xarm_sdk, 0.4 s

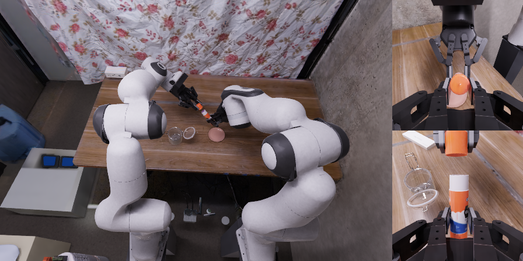R 534 -26 172, 29 64 -71, 90 -43 -2, 25. L 568 51 237, -37 -78 -51, -91 42 1, 25. Camera -146 45 1141, 53 0 -85, 4 -100 2
right.set_servo_cartesian([533.5, -26.2, 172.2, -178.3, -45.0, 63.1])
right.set_gripper_position(253)
left.set_servo_cartesian([568.0, 50.8, 236.7, 179.1, -59.5, -114.2])
left.set_gripper_position(248)

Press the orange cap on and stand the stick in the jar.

right.set_servo_cartesian([531.6, -25.8, 170.4, -179.6, -44.8, 64.9])
right.set_gripper_position(0)
left.set_servo_cartesian([568.1, 51.2, 236.7, 179.1, -59.4, -114.2])
left.set_gripper_position(0)
